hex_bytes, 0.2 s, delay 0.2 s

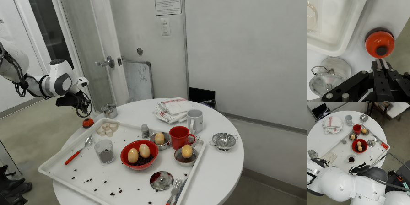R -474 514 973, 2 96 27, -99 -1 10, 0. Camera 620, -6 46 88, 99 13 0

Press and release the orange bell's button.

7D882A8327F97C47DAFF3
